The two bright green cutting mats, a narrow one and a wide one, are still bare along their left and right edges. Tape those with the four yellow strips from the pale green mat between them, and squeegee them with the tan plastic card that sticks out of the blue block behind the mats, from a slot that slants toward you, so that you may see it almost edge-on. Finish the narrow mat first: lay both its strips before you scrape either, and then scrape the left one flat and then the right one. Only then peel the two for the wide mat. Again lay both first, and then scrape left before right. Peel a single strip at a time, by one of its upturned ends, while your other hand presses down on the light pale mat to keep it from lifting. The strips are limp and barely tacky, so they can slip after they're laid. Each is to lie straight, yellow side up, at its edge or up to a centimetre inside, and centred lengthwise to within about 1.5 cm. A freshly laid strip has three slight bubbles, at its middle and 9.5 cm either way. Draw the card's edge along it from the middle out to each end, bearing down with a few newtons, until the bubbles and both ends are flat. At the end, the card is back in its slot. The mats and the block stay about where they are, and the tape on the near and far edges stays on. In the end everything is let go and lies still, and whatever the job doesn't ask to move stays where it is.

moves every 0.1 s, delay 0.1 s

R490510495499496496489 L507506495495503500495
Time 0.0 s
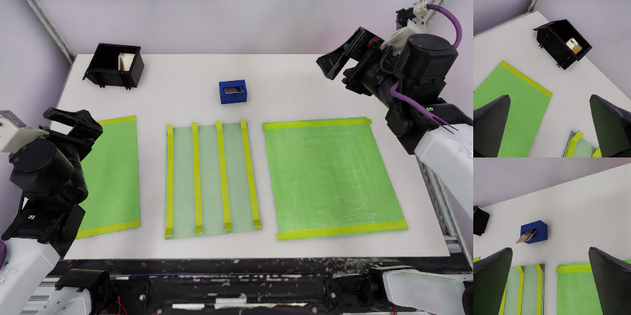C563 R557609365476527593586551508083 L411622337453512587573450546083

R479520491498492493489 L513512490489506500495
R473526488497489490492 L517514487487507500500
R466528486497486488489 L521513485485509500495
R467526486498486487490 L523511485485510500500
R470526487498487488493 L521510486485509500500
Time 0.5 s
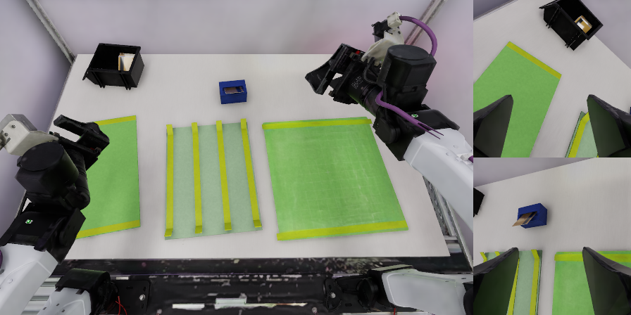C563 R549617362469533589589544514066 L415628333457524587576457549076

R469531487497486487489 L522512485484510500495
R469533487497486487489 L522514484483510500500
R470531487498486487492 L521512485484509500500
R469532486497486487489 L521513484484509500500
R469531486498486487489 L522514483483509500500
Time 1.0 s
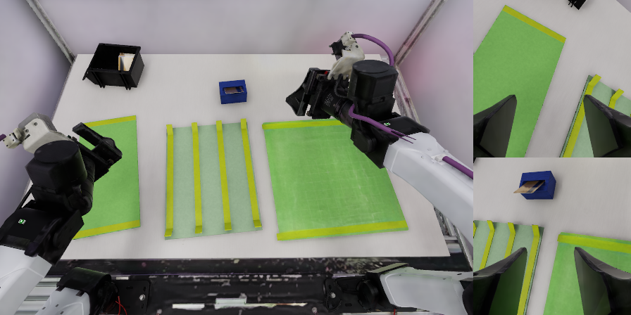C563 R538628356460542582590533528050 L423634327468541585582466547070

R471529487498487487492 L521514484484509500500
R470532486498487487489 L521515483484509500491
R470532486498487486490 L521515483483509500491
R473530487498488487492 L520513484484509500494
R473532487497488486489 L521512484484509500495
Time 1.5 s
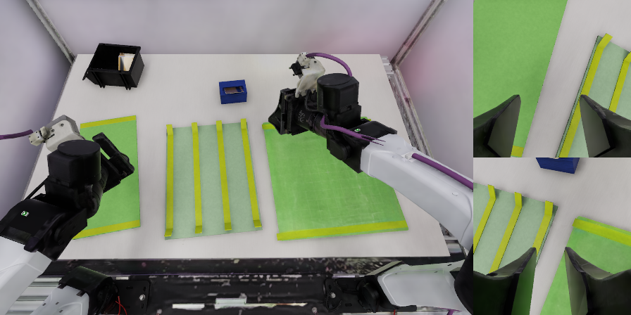C563 R525639351452551571587522543031 L430641321476558578587477544061

R474532487498488486489 L521512483484509499500
R475529489498488487492 L521512484485509499500
R472526489499487487489 L521512483484509499495
R471524490499487487489 L522513482483509500500
R471518493501488489493 L521511483484508500500
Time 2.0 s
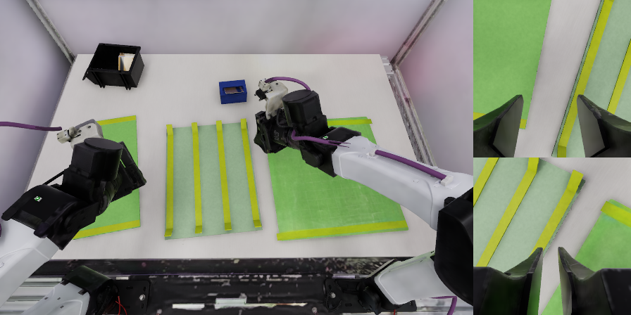C563 R515654344450563559582513556014 L437647315484573567592486538054

R469516494501488489489 L521511483484508499495
R469517495501487489489 L521512482484508499500
R470515496501488489495 L520511483485508499500
R479508499502492492500 L524513481482510499500
R489500502503496495500 L526516479480511499500
